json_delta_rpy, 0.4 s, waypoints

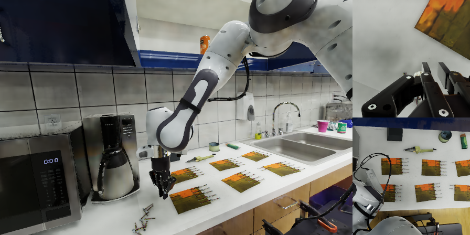R 461 342 47, -1 -1 -100, -90 -44 2, 18. Camera -46 487 424, 91 -39 -13, -40 -91 -5

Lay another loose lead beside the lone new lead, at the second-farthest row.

{"arm": {"position": {"x": -6.9, "y": 58.4, "z": -0.4}, "rotation": {"roll": 0.4, "pitch": -0.9, "yaw": 9.9}}}
